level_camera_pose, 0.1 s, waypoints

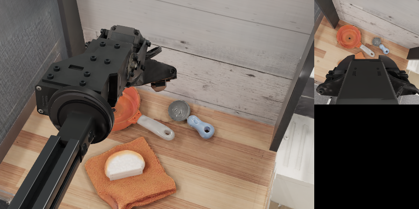R -25 428 339, 10 86 51, 99 -13 4, 39. Camera 616, 0 81 58, 100 0 0
R494607335510586551599487504039

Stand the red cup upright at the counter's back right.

R487613338508587549599487506038
